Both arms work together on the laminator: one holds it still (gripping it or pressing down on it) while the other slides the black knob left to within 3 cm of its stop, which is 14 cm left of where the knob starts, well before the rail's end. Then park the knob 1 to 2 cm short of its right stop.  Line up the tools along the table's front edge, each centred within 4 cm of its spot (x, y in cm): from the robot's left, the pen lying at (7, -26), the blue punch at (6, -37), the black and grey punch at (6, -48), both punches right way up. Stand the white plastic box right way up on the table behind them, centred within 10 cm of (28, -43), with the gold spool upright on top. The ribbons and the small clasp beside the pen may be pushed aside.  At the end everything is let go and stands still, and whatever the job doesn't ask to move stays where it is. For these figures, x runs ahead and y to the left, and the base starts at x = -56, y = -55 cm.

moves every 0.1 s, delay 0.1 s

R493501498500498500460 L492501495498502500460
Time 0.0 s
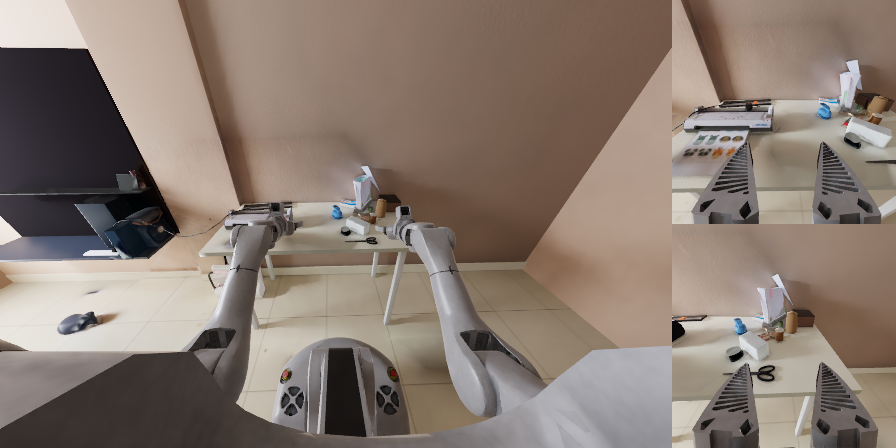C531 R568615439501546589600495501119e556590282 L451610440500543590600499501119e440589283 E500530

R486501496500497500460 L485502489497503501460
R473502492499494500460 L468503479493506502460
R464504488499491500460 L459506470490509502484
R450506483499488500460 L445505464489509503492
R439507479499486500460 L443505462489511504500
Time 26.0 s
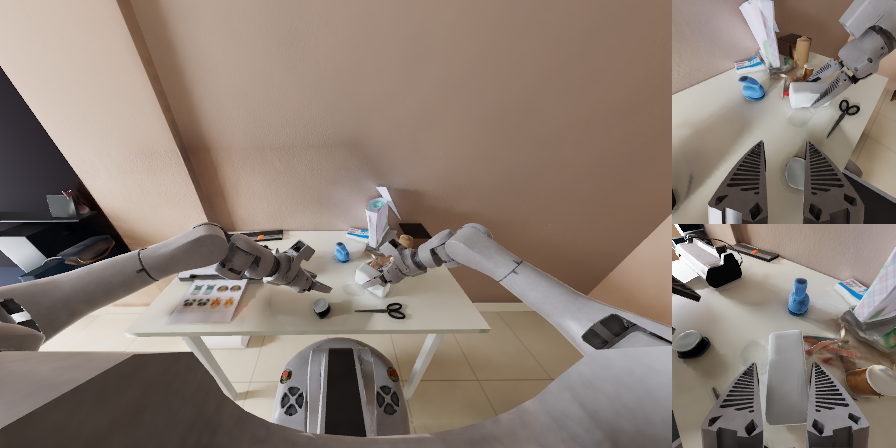C531 R536644384455579541568500574096e603582275 L489631365547576544568500427073e385547278 E500530

R501498504 L498504498
R501498503 L498502499
R500498502 L498502499
hold
hold
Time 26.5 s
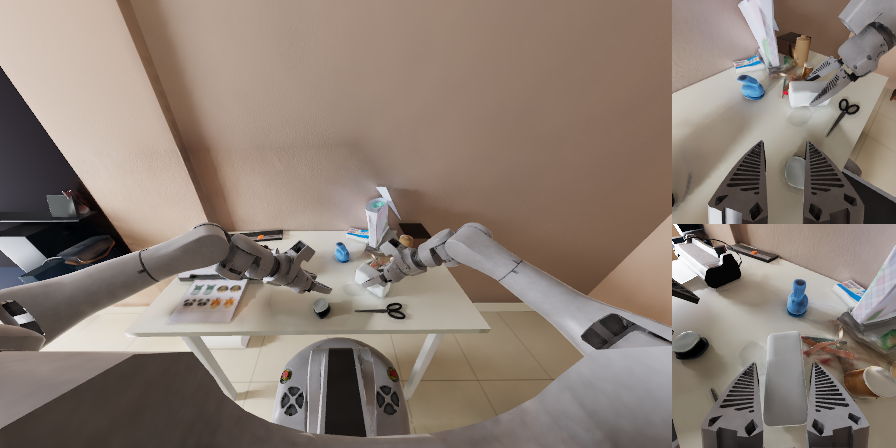C531 R536644384455579542568499574096e603582275 L489632365547577544568500427073e386548278 E500530

hold
hold
R500500500500500500460
R500500500500500500460
R500500500500500500460
R500500500500500500460
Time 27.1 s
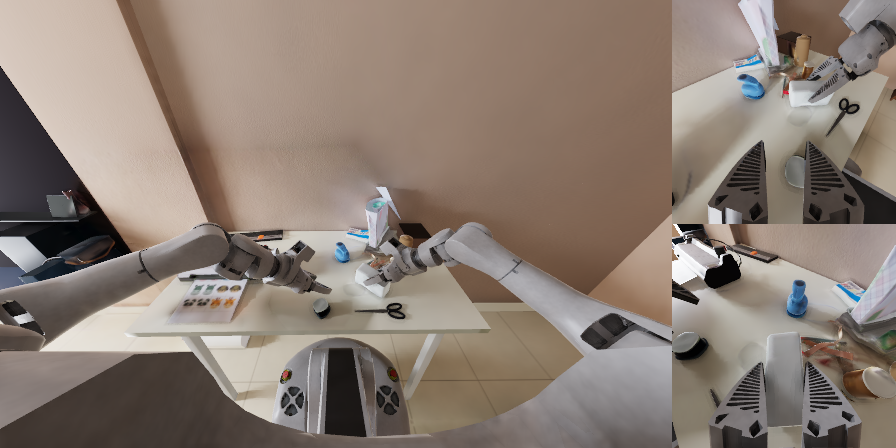C531 R536644385455579542568499574073e603582275 L489632365547577544568500427073e386548278 E500530

R500500500500500500460
R500501500500500500460
R497488501
R493476503
R471475512
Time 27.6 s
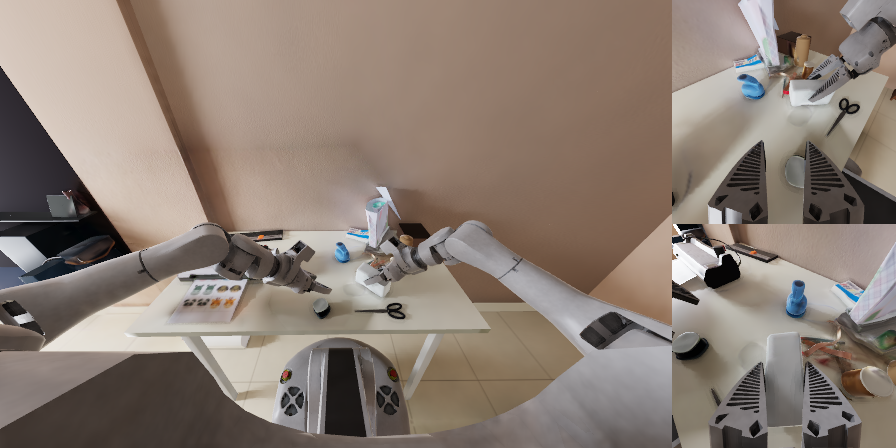C531 R536641385456579542568499573073e601582277 L489632365547577544568500427073e386548278 E500530

R452481520
R439488526500500502490
R437492530501502501490
R435496528
R433496526e452490532
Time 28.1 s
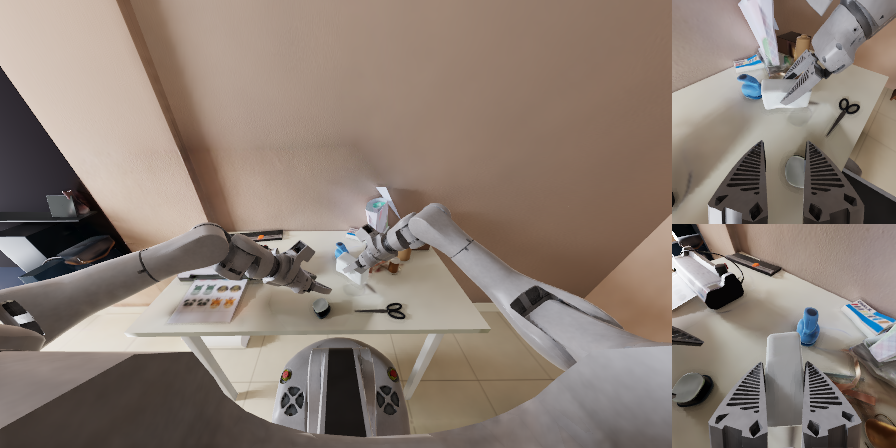C531 R513637395457579543569499572073e583582291 L489632365547577544568500427073e386548278 E500530

R434495528500501502490e453485531
R435493530
R435495527
R438496526501501501490
R456504519
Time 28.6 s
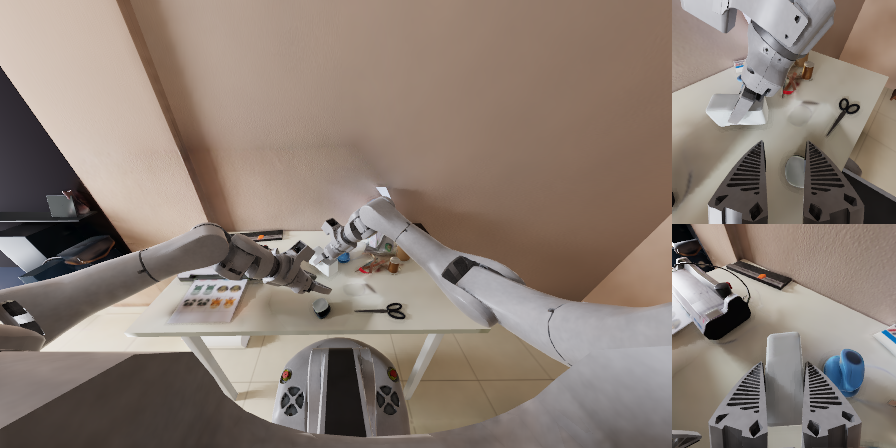C531 R485638406457579543570500571073e561577303 L489632365547577544568500427073e386548278 E500530

R471514510
R489517505
R494512501
R497506500
R498503499
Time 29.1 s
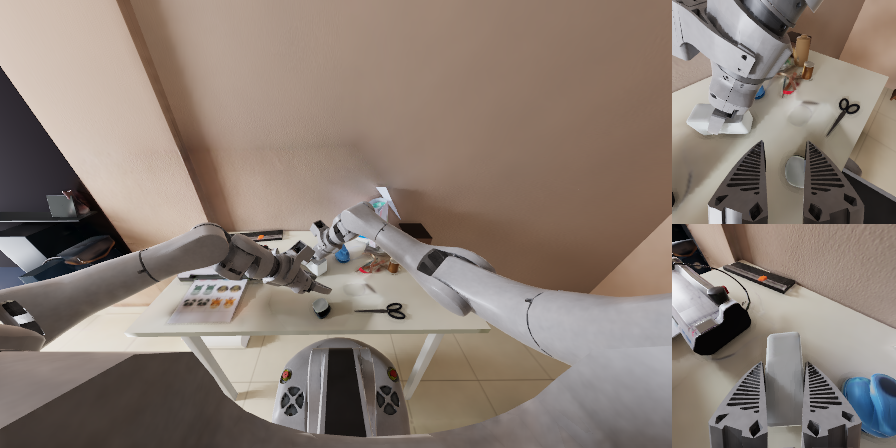C531 R473643412457579544571499570073e549573305 L489632365547577544568500427073e386548278 E500530

R498503498
R498502499
R498502499
R499502499
hold
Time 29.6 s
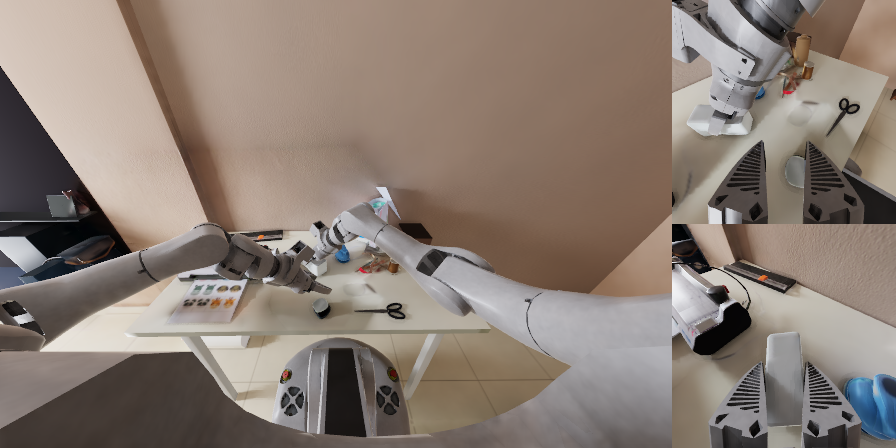C531 R473643412457579544571499570073e549573305 L489632365547577544568500427073e386548278 E500530

hold
hold
R500501499500500500520 L500500500500500500460
R500500500500500500520 L500500500500500500460
R500500500500500500519 L500500500500500500472
hold
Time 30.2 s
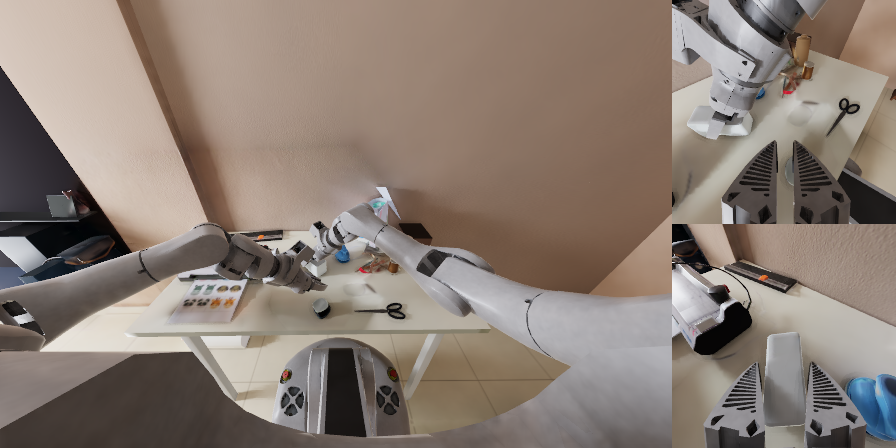C531 R473644412457579544571500570089e549573305 L489632365547577544568500427027e386548278 E500530

hold
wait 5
R504488497
R507476493
R516462487
R523455482
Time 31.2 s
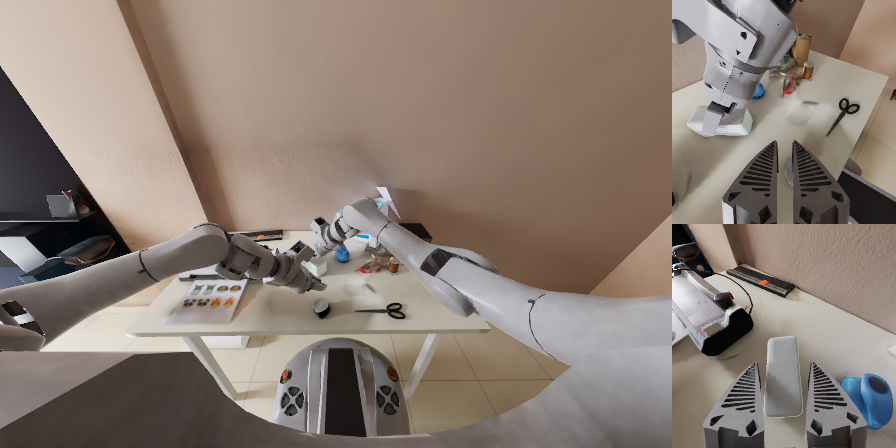C531 R475636410457578545571499570091e553573305 L489632365547577544568500427026e386548279 E500530

R543466484500501500500 L506501506
R557482486501502501500 L512501511
R569495490502503501500 L525502524500501499500
R574499493502503500500 L535503534501502499500
R570501490501502501500 L545501542502503498500
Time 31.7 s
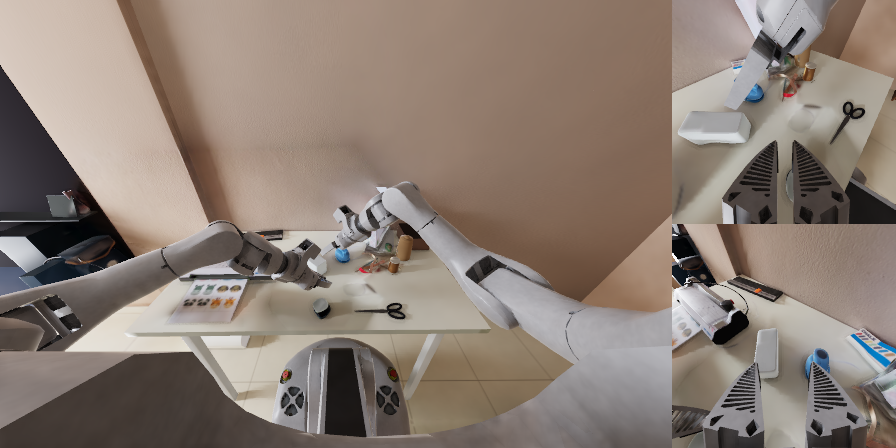C531 R499622405456576548573499568091e573576302 L495634371547577543568500427026e391552285 E500530

R569500490502502502500 L551500547502503498500
R570500490502503501500e565491471 L553499550501503498500
R569501489501503501500e563484469 L554498550502503498500
R574499494502504500500 L554496551503503497500
R571499492502503501500 L554496549502504497500
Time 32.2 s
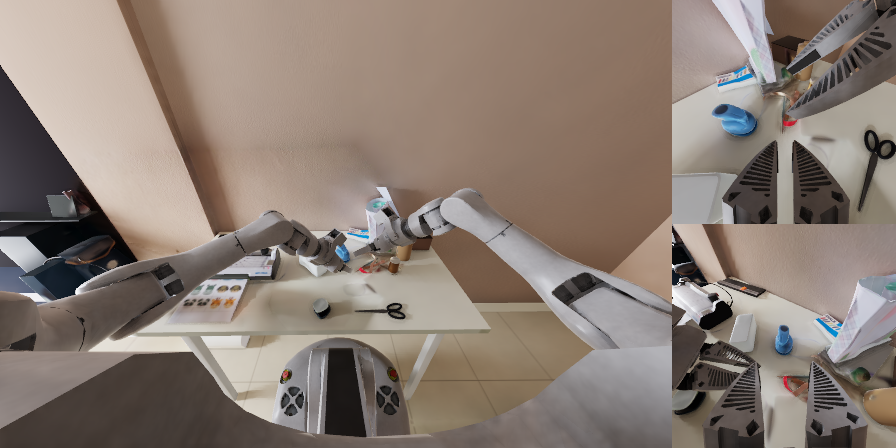C531 R528620401456573552575499566091e600575290 L514638391550576542565500424026e410557304 E500530

R557502490 L546495543502503497500
R547504490500501501500 L539494537502502498500
R531502494 L527496524
R519504495 L518495515
R507502497 L509496507
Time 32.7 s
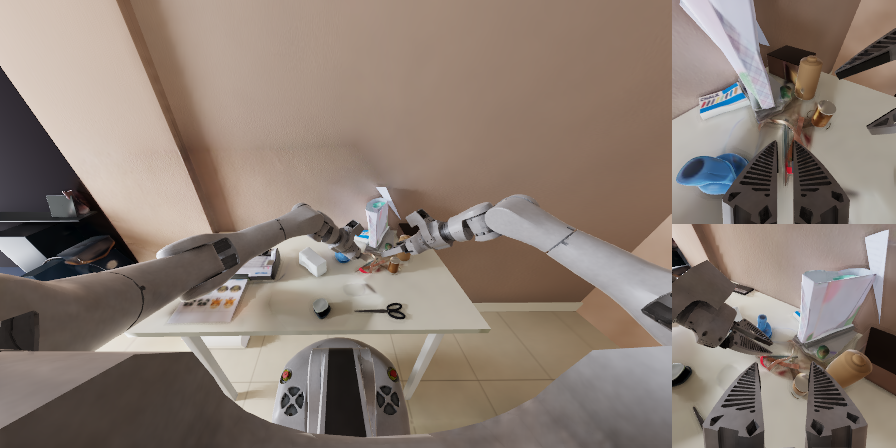C531 R555619399456571555577498564091e617567277 L534639410553574541562499421026e432551318 E500530

R502501499 L505497503
L503498502
L502498502
L502498501
L502498501
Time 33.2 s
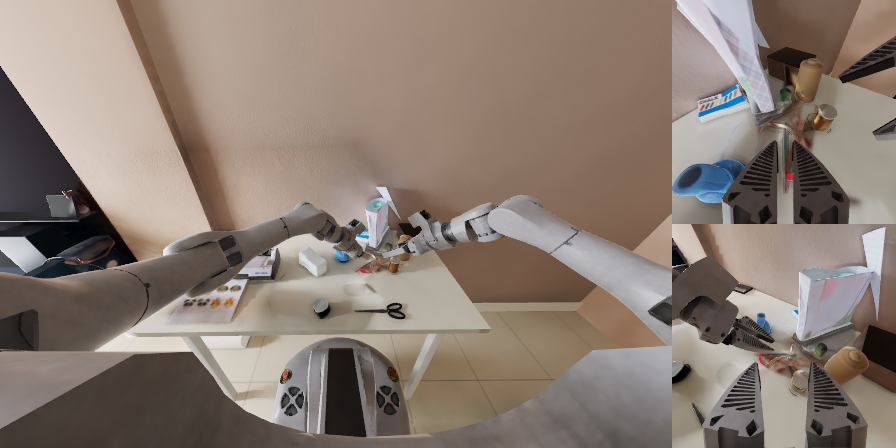C531 R557620399456571555577498563091e617567276 L535639411553574541561499421026e434550318 E500530

hold
hold
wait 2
L504507504
L509514507
L510517507
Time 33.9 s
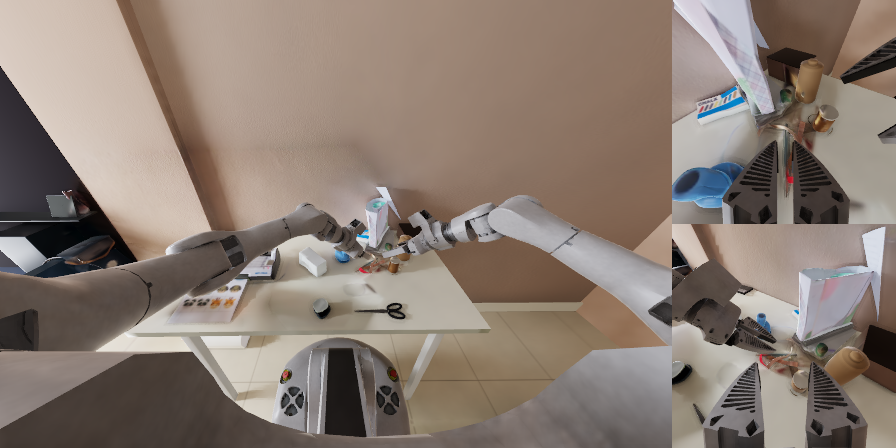C531 R557619398456571555577499563091e617567276 L536640412554574541561500421026e436550319 E500530

L509515506
L505512503
L503509501
L501509500
L500511499
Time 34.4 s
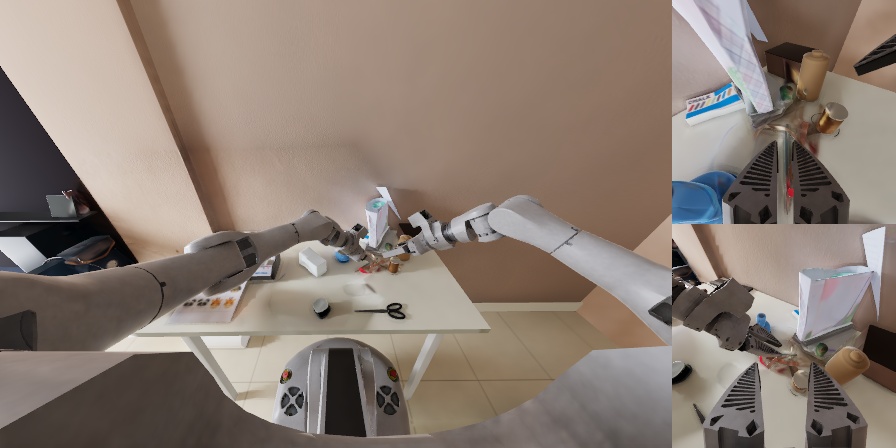C531 R556619398456571555577499563091e617567276 L539645414554573542561500421026e442550320 E500530

L500509499
L500507499
L500506499
L500506498
L500505498
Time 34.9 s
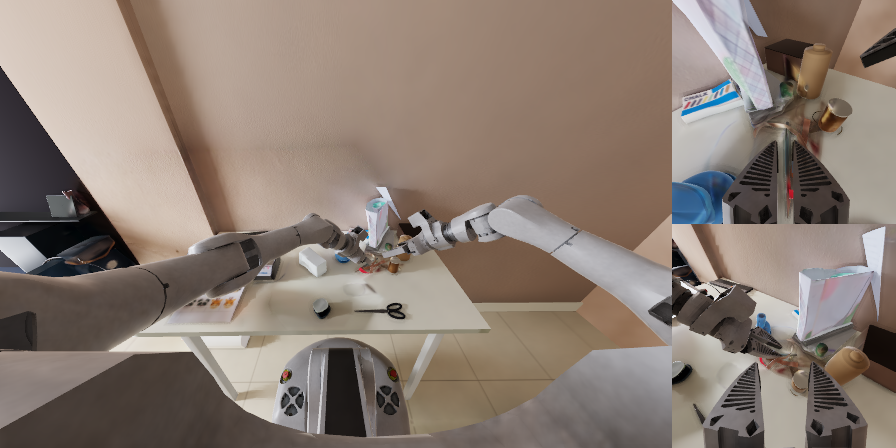C531 R556619398456571555577499563091e617567276 L539648415554573542561500421026e444551319 E500530

L500503499
L499502499
L499502499
L499502499
L499502499
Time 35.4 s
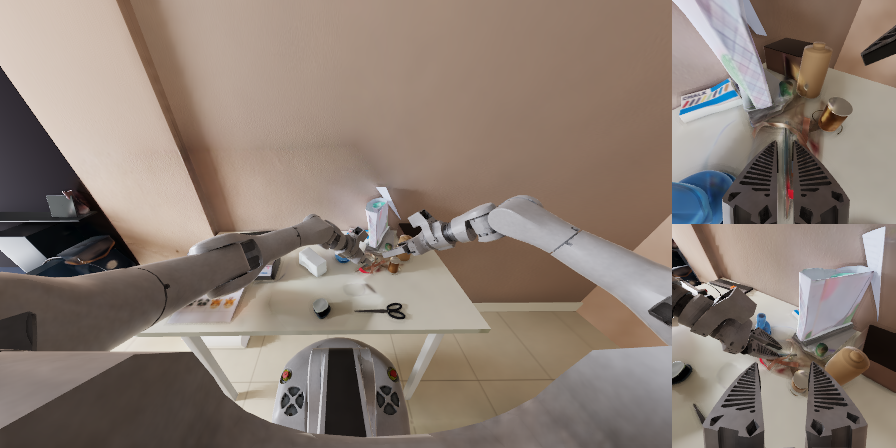C531 R556619398456571555577499563091e617567276 L540649414554573541561500421026e444551319 E500530

hold
hold
hold
hold
R500500500500501500478 L500502500501500499475
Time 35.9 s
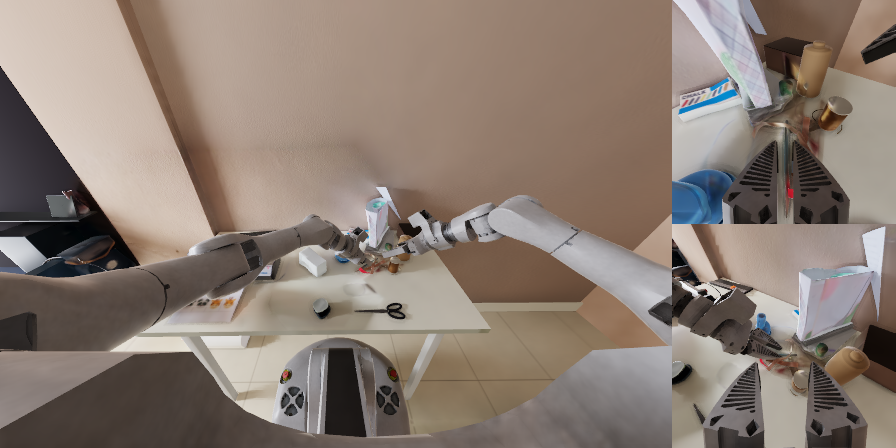C531 R556619398456571555577499563091e617567276 L539650414554574541561500421026e444552319 E500530

R500500500500501500478 L500504500501500499475
R500501499500500500491 L500503500500500500494
L500502499499500501495
L499502499499500501495
L499502499500500501495
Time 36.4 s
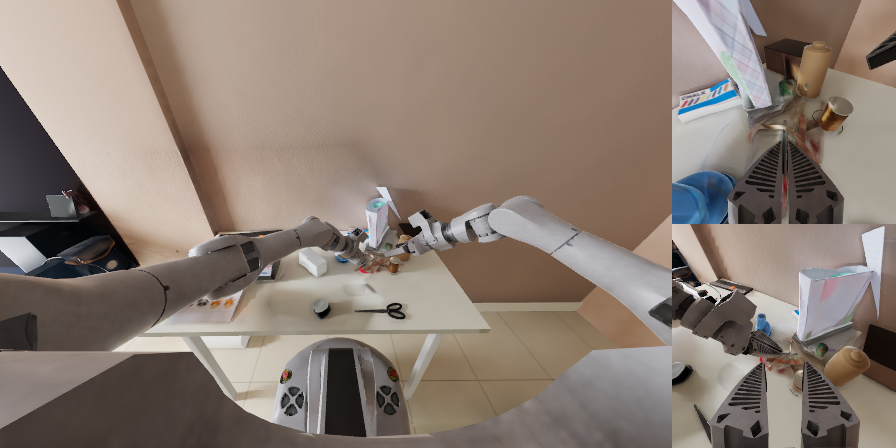C531 R556619398456571555578500563068e617567275 L540650414555573542561500421006e444552319 E500530

L492499495
L487496491
L476496487
L469498485
L462495483
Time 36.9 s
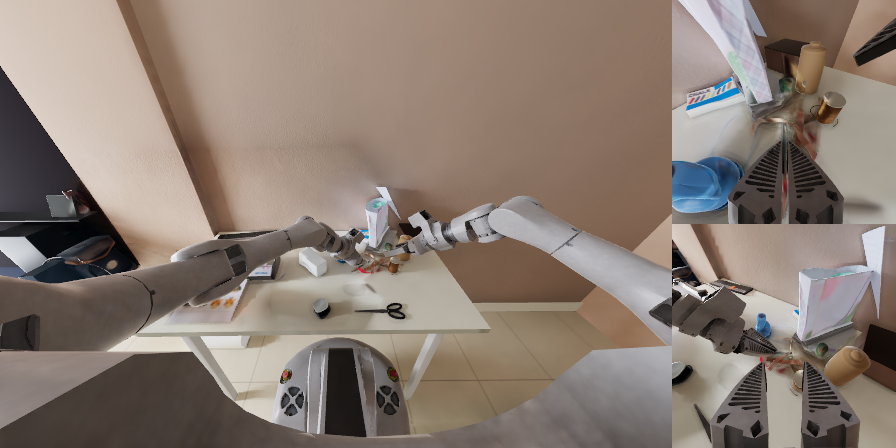C531 R556620398456571555578499563068e617567275 L534648410554573542561501420006e435554316 E500530

L461489482
L454482476499499500496
L447478469499497500495
L442488461500493501495e443509455
L442501453499490501495
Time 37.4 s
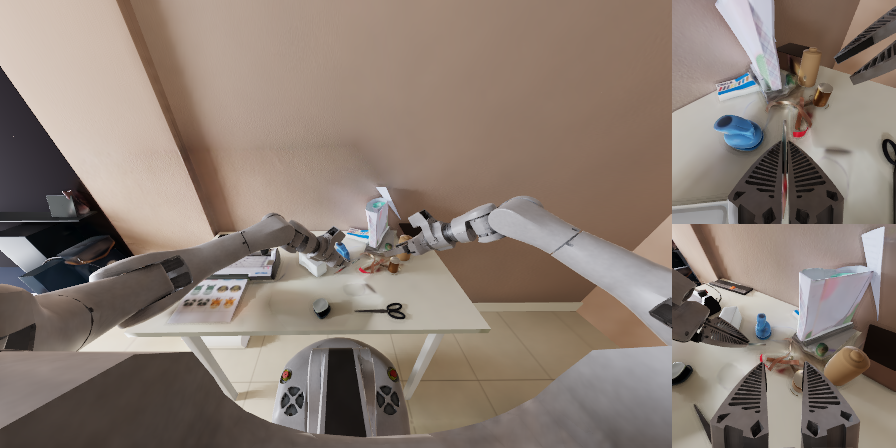C531 R556619398456571555578499563068e617567275 L516640401555572543562499422006e413554308 E500530

L444514443497489501495
L443513445498489501495
L441512450499489501496
L440510455499489501495
L436509461498488501495e470472448
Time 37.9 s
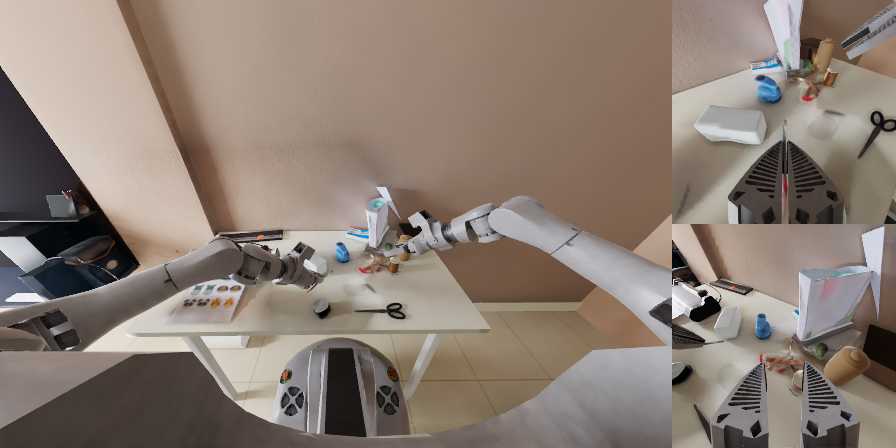C531 R556619398456571555578499563068e618567275 L485639378544572554578500437006e389553278 E500530

L433508466499488501495e475463452
R510504498501499500500 L433513468498489501495
R519509496502498501500 L432514471497489501496
R534517492502498501500 L431510478498489501496
R542522489501497501500 L430511478498490501495e495490453
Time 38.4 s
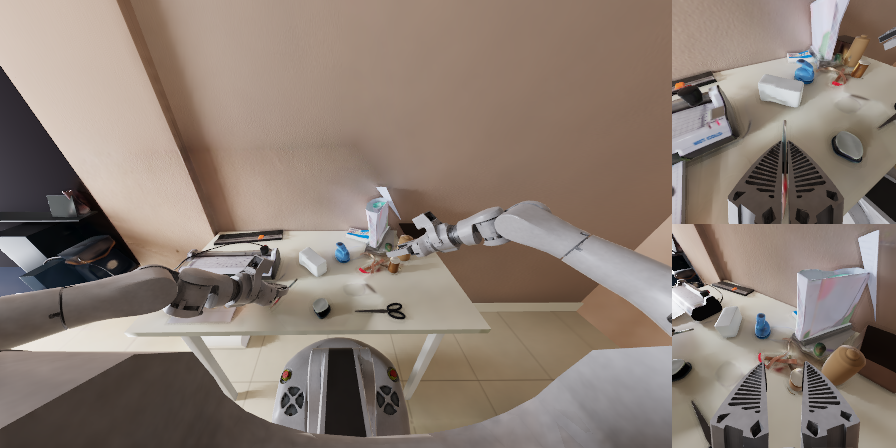C531 R559620398454569556577499564068e619566272 L456640367533572561588499453006e378534261 E500530

R536521490501498501500 L443530471496492500496e495515452
R527516493501499501500 L446545466494492500496e496524456
R514510495e498506493 L465547468493494500496e499524472
R507505497e496508499 L489527486497498500496
R499506496 L498507500
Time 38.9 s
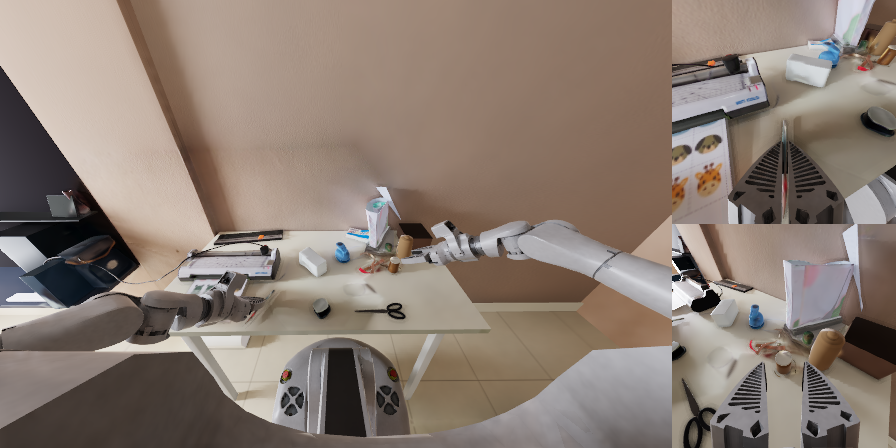C531 R573626395451566557574498567068e623564264 L435649360526573563592500462006e377536246 E500530

R500505497 L498499503e500506496
R501503499 Le500506496
R501502499
R501502499
hold
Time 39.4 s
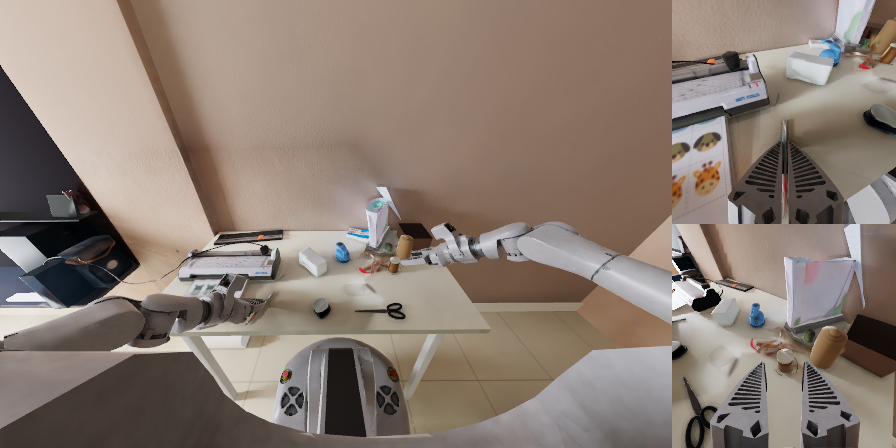C531 R573627395451566556574499567068e623565263 L435650360526573563592500462006e378539245 E500530

hold
hold
hold
R496509506 L501500501500499499520
R491517512 L501500501500499499520
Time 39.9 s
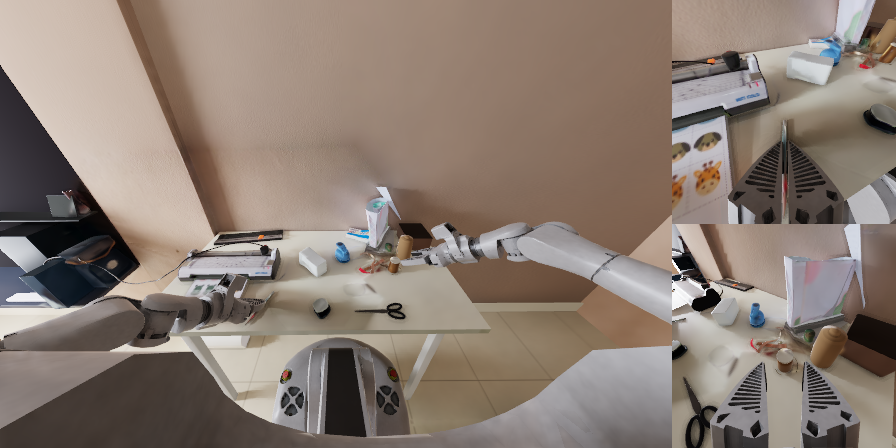C531 R573627395451567556574499567068e623565263 L434650360526573563592500462006e378539245 E500530

R483521522 L500500500500500500516e502514490
R480524528 Le502517487
R480518526 L500489498
R484511521 L498479496
R489508515 L497472486
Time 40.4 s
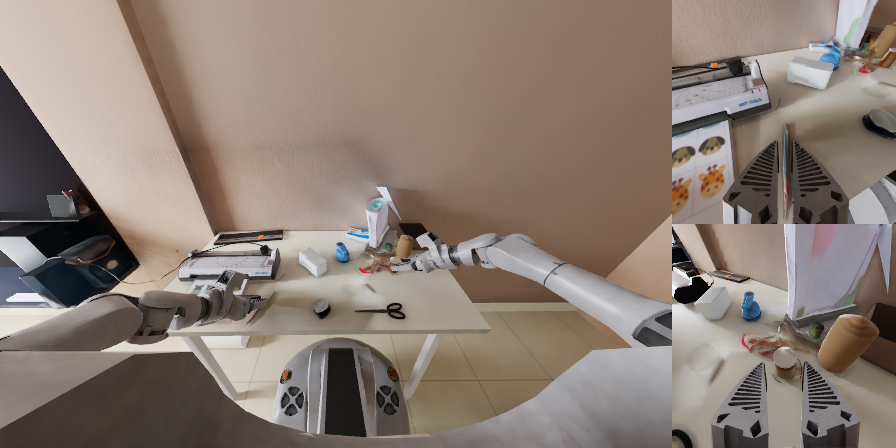C531 R567641402451568555574499567068e614574271 L434647361526572564593500462024e378542241 E500530

R491506511 L496468481e501501467
R495501508 L497478480e502505471
R497497505 L496486484
R499496503 L496494491
R499497502 L497501494
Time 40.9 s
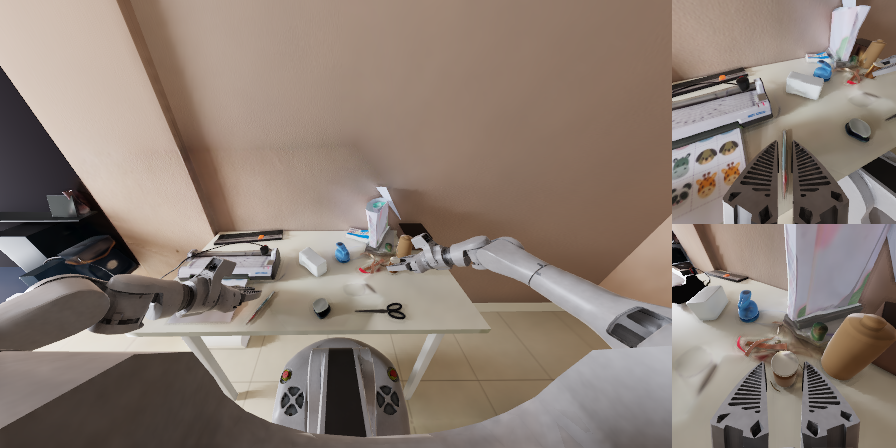C531 R564645405451567556575500567068e610576274 L433632357526572564592500462024e378539231 E500530

R499497502 L496502496
R499497502 L496502497
R499497502 L496502498
R499498501 L496502498
L497500499
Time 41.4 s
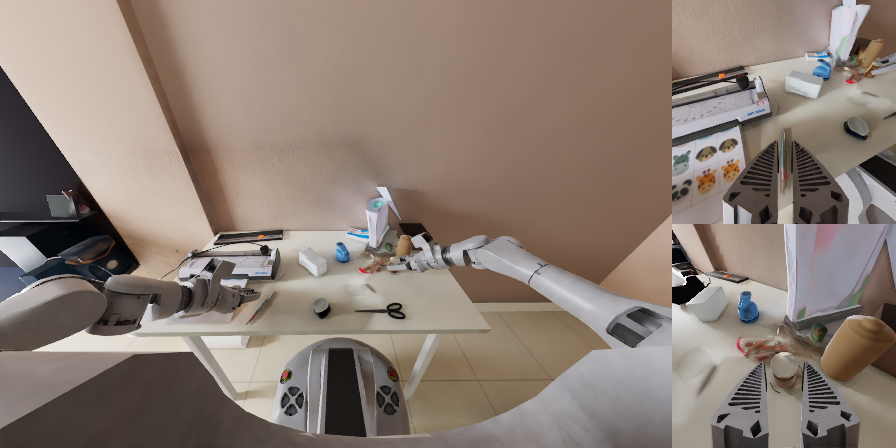C531 R564644406451567556575499567068e610576275 L433632355526573563593499462024e378539230 E500530

hold
hold
hold
hold
hold
R500500500500500500460
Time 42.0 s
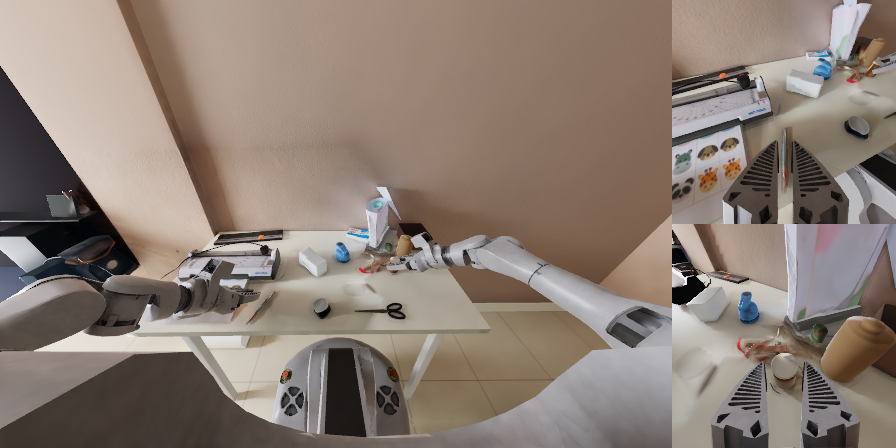C531 R564644406451567556574499567068e610576275 L433632355526573563593500462024e378540230 E500530

R500500500500500500460
R500500500500500500460
R500500500500500500460
R500500500500500500460
R500500500500500500460
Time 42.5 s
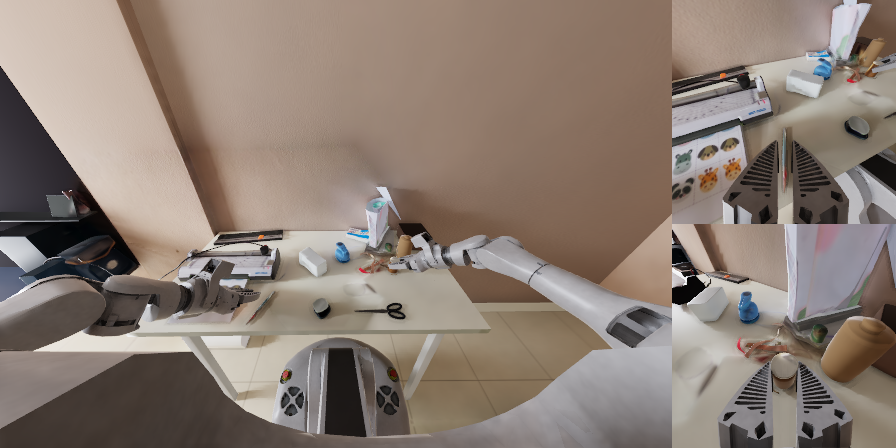C531 R564644406451567556574499567044e610576275 L433632355526573563593500462024e378540230 E500530

R495486501
R491473501
R468470504
R447476504500499500490
R430481504
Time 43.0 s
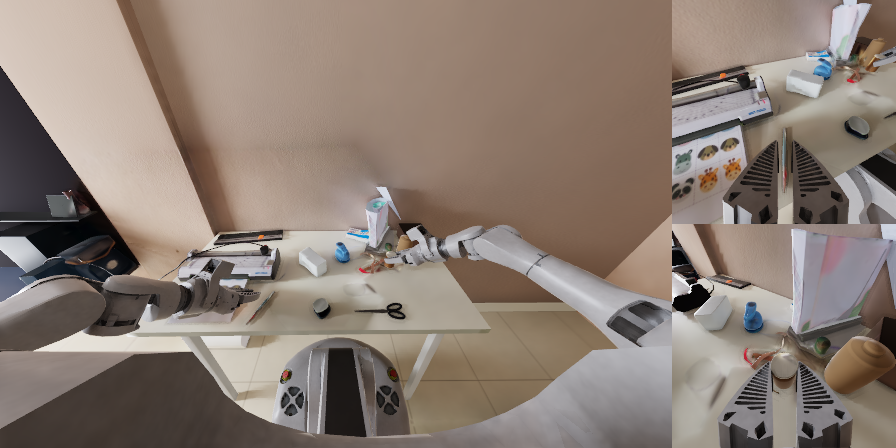C531 R556636407451567556574498567044e609575277 L433632355526573563593500462024e378540230 E500530

R427484505500498501490
R424484505
R425483506
R423483505500498501490
R423484505
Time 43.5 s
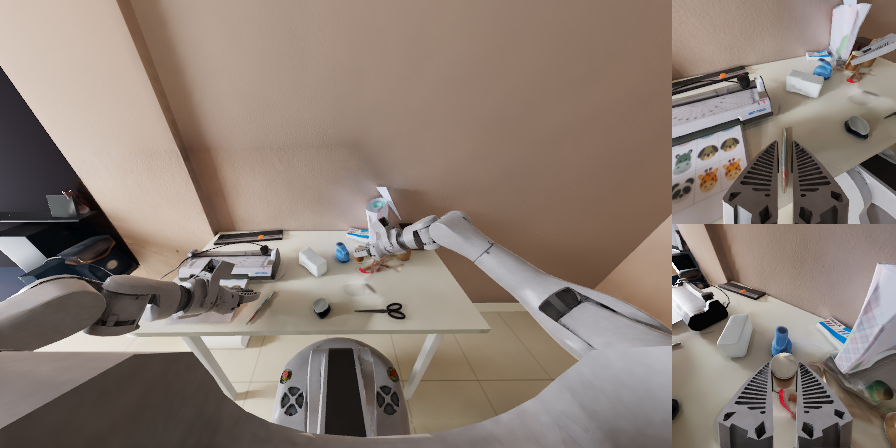C531 R521630409450567555573498568044e593580288 L433632355526573563593500462024e378540230 E500530

R425483506e446503525
R426484506500499501490
R426485505
R428485506500498500490
R445498504
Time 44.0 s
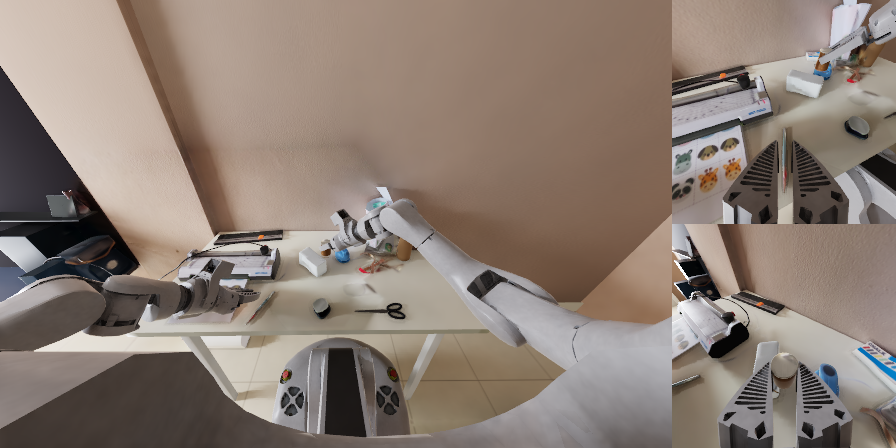C531 R485623411449567554572499570044e569581298 L433632355526573563593500462024e378540230 E500530

R465511503
R485517502
R494514501
R500509501
R500506499
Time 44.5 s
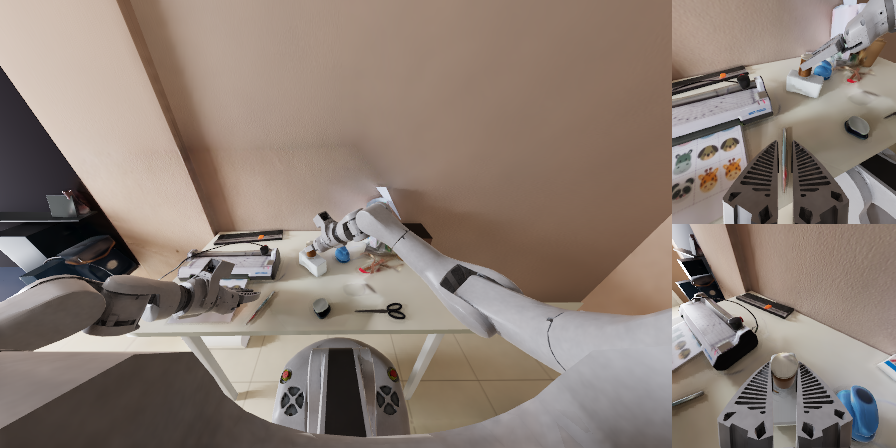C531 R472627412448567554571498570044e559580300 L433632355526573563593500462024e378540230 E500530

R500504499
R500503499
R500503498
R500503498
R500502499
hold
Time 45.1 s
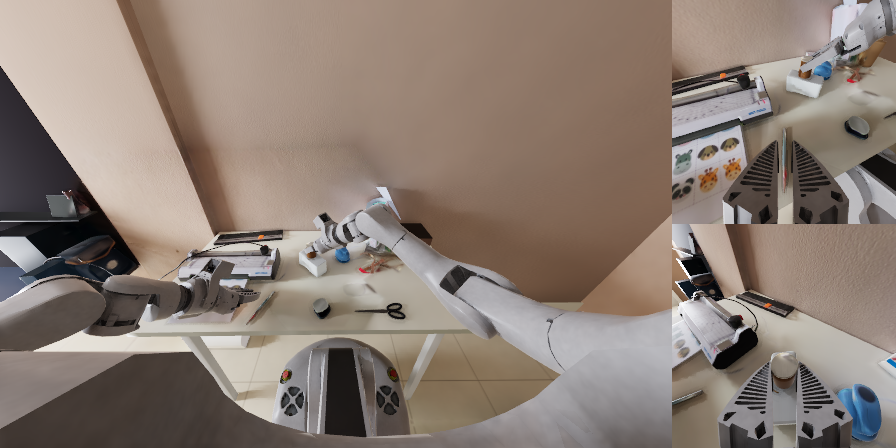C531 R472628412448567553571499570044e559580300 L433632355526573563593500462024e378540230 E500530

hold
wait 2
R500500500500500500540
R500500500500500500540
R500500500500500500540
R500500500500500500519
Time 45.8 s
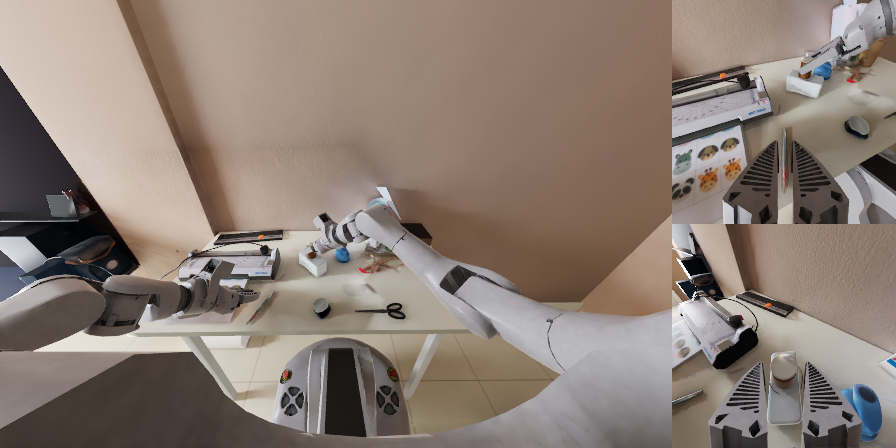C531 R472628412448567553571499570074e559580300 L433632355526573563593500462024e378540230 E500530

R500500500500500500510
hold
hold
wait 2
R505490495
R510481489
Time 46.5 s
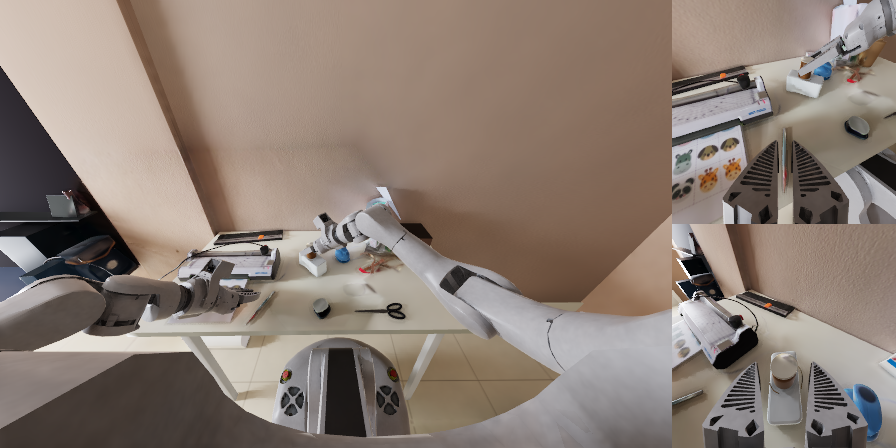C531 R472628412448567553571499570092e559580300 L433632355526573563593500462024e378540230 E500530

R521468481
R528461475
R544480488498502499500
R555503502497504498500e535496501
R560519513497505497500e540492502
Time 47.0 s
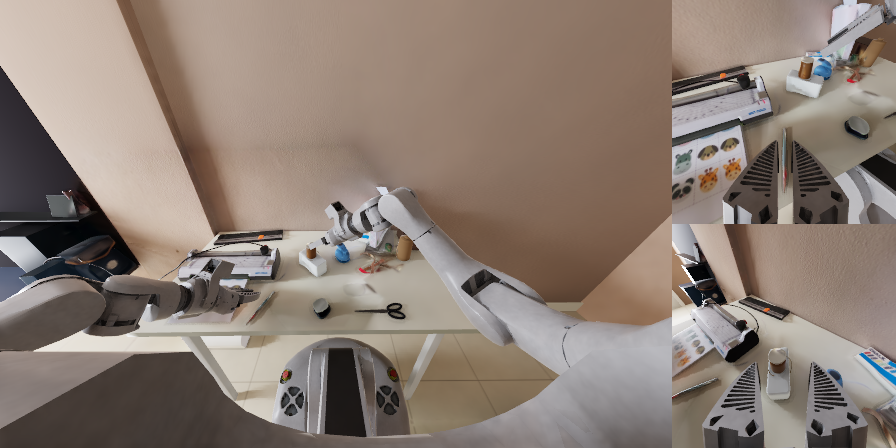C531 R484614406449567553572499570092e566581299 L433632355526573563593500462024e378540230 E500530

R563523523498506496500
R556523523498505497500
R549520521498505497500
R537513517499504498500
R525507512e515491503
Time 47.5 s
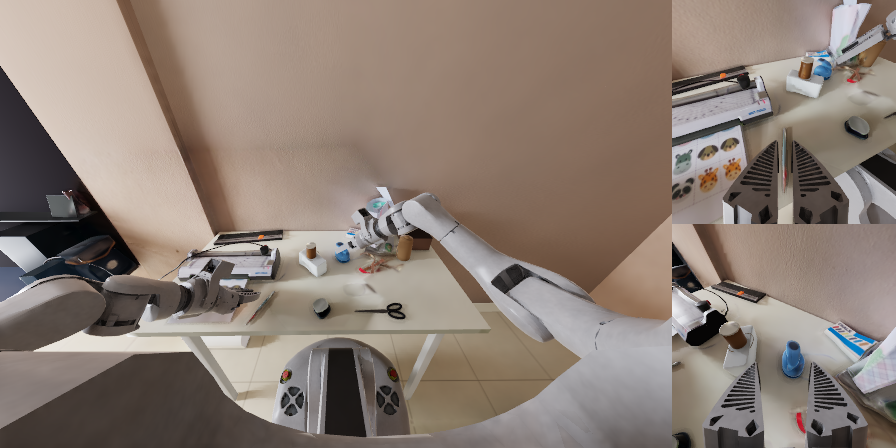C531 R512627414457573553578500563092e581578299 L433632355526573563593500462024e378540230 E500530

R512502506e511493503
R507497505
R501496503
R500497501
R500497501
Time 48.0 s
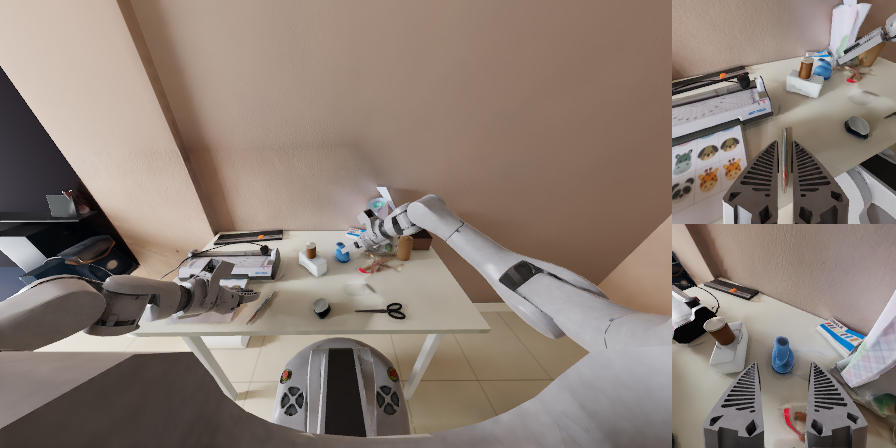C531 R517629416458573554578499562092e585576299 L433632355526573563593500462024e378540230 E500530

R500497501
R499498501
hold
hold
R494509507499501500500
R489518513499502500500
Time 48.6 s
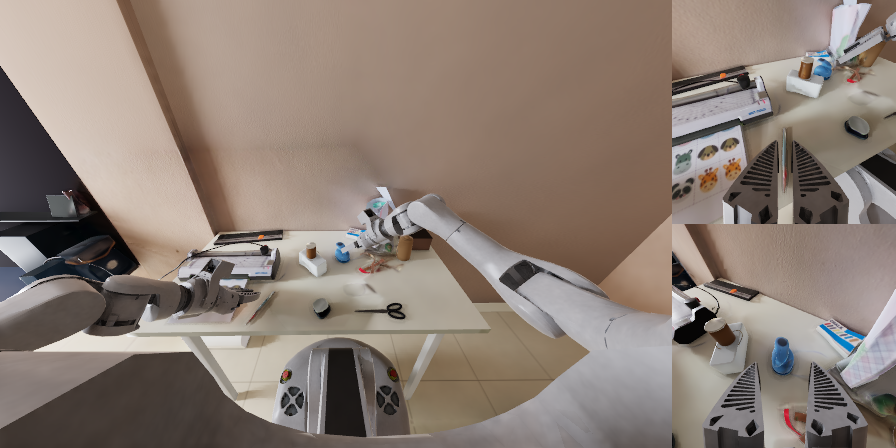C531 R517629416458573554578500562092e584576299 L433632355526573563593500462024e378540230 E500530

R484528520500503499500
R481535525501503499500
R482531522
R485524518
R491516513
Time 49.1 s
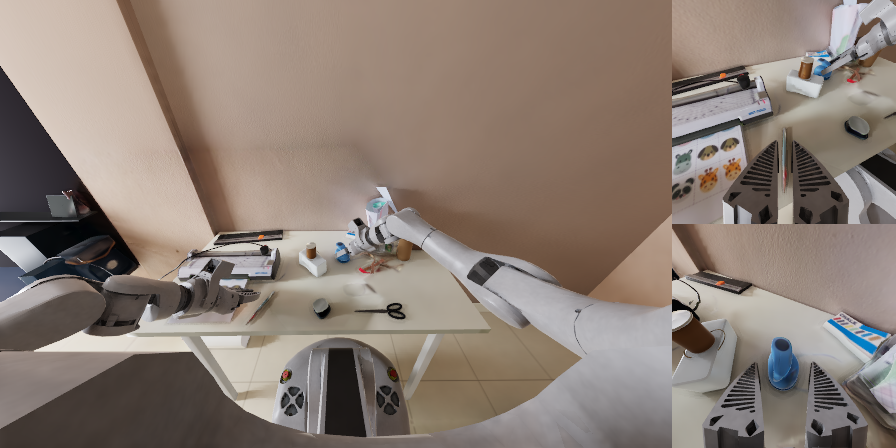C531 R509644425461574555581499559092e573576303 L433632355526573563593500462024e378540230 E500530

R494512509
R497506505
R498502501
hold
hold
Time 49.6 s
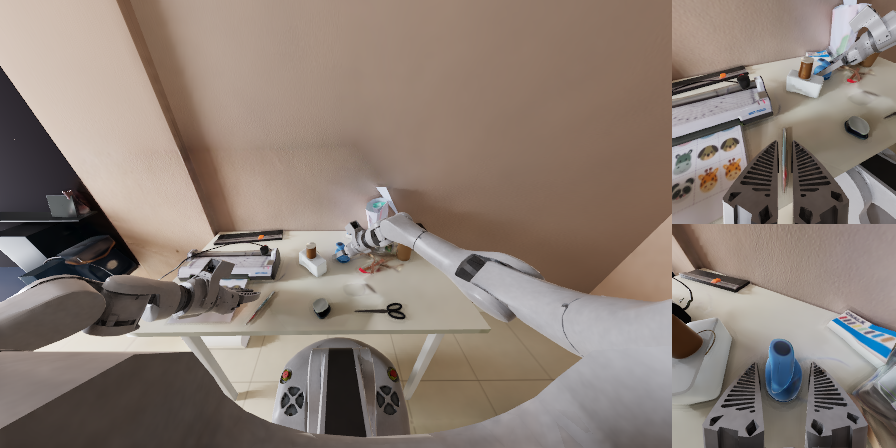C531 R507648428460573555581499559092e569575304 L433632355526573563593500462024e378540230 E500530

hold
R500500500500500500460
R500500500500500500460
R500501500500500500460
R500501500500500500460
R500501499500500500460
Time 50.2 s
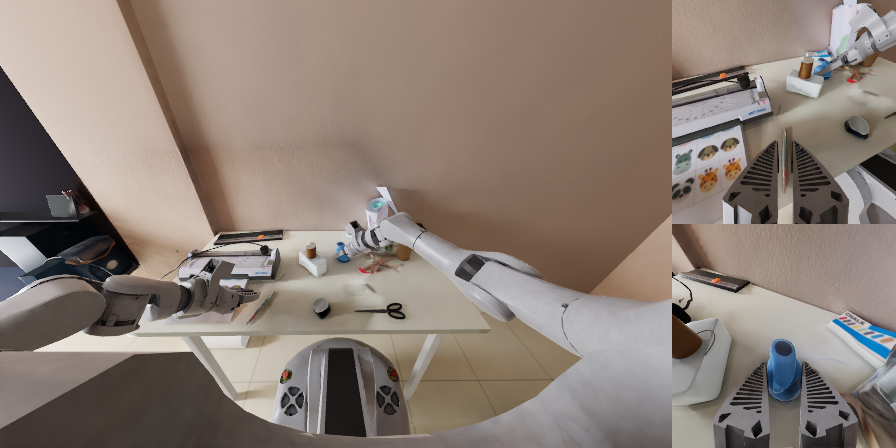C531 R507648428460573555581499559062e569575304 L433632355526573563593500462024e378540230 E500530

R501501500500500500460
R499487498
R498472496
R496468474500497501490
R495472453500495500490
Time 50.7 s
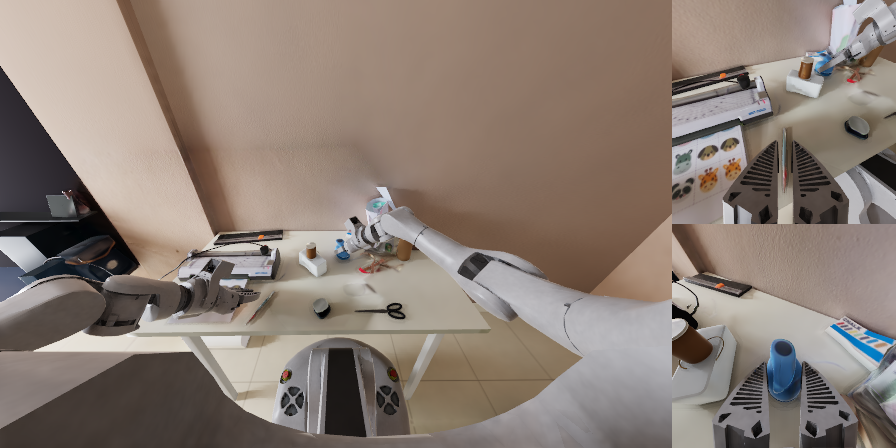C531 R506640426460573555580499560062e571576303 L433632355526573563593500462024e378540230 E500530

R498489435499493499490
R497501427499491499490
R493507425498491499490
R488507426499491500490
R475505431499490500490
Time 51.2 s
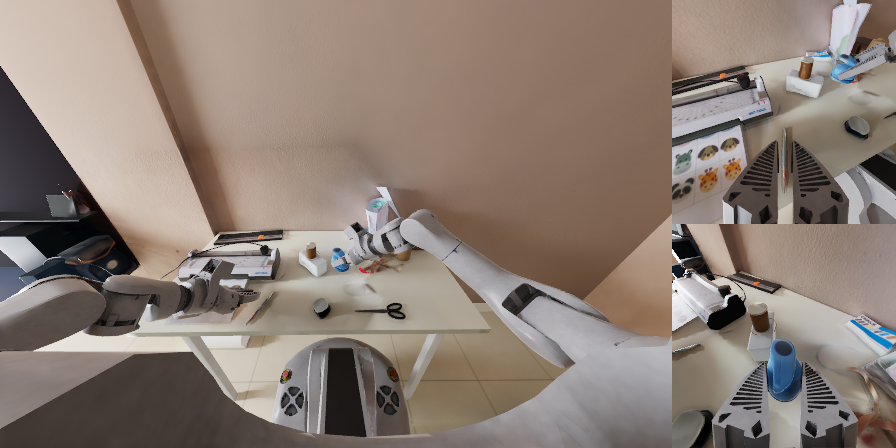C531 R502634396453573550572499570062e584584290 L433632355526573563593500462024e378540230 E500530

R466506435499490499490
R451503446499490500490
R441502453499490501490e485504503
R435498462499491501490e478501511
R436492474501492500490
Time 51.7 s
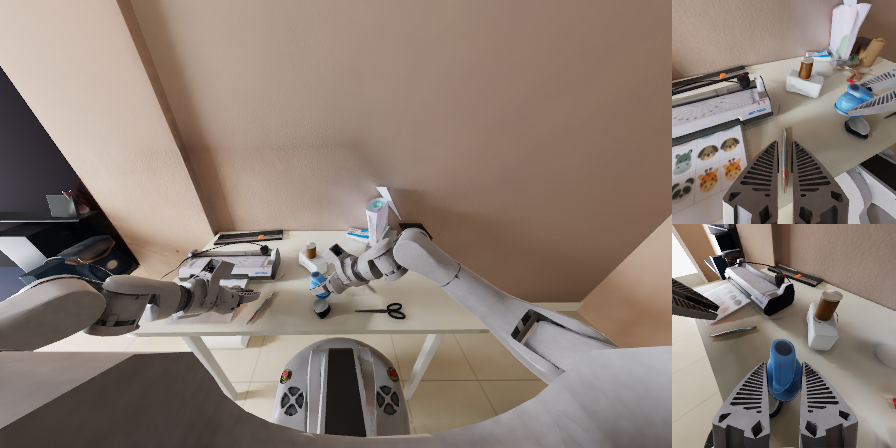C531 R481637367445574540559500581062e583589282 L433632355526573563593500462024e378540230 E500530

R442499478501492500490
R448508478500493501490
R470519488501497501490
R486526493e506499499
R497524497e511497501
